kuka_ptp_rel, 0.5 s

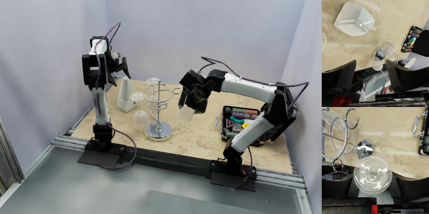R joints 81 61 66 -63 37 70, 115 -75 230, 66 32 -68, 12 -94 -32, 67. L joints 19 91 94 -78 30 -4, 306 316 231, 37 -40 -84, 21 -85 49, 88. Camera -829 -173 859, 81 19 -55, 23 -97 0

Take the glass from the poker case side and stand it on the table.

R: PTP_REL {A1 -15.86, A2 -11.46, A3 -8.67, A4 14.87, A5 -12.40, A6 -9.99}
R: GRIP(53.3)
L: PTP_REL {A1 -7.07, A2 3.06, A3 6.82, A4 2.45, A5 6.49, A6 -17.35}
L: GRIP(87.7)
